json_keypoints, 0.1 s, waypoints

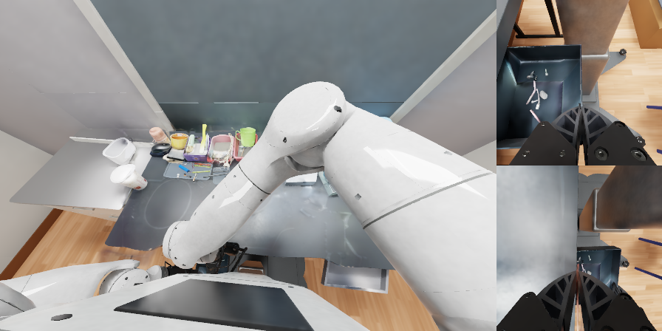R 89 115 48, -7 -3 -100, -100 0 7, 1. L -4 186 -38, 0 -50 -87, -100 0 0, 2. Camera 91 -18 630, 53 8 -84, 7 -100 -5
{"right": {"points": [96.8, 119.0, 167.7, 99.4, 115.1, 47.3, 78.1, 115.0, 48.8]}, "left": {"points": [-3.7, 245.2, 66.1, -14.9, 185.5, -38.1, 7.3, 185.5, -38.0]}}

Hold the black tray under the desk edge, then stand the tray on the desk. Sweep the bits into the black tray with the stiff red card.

{"right": {"points": [124.8, 105.7, 188.0, 120.8, 105.6, 67.6, 101.0, 106.9, 70.0]}, "left": {"points": [-33.6, 245.2, 69.1, -44.2, 185.4, -34.9, -24.2, 185.3, -35.0]}}
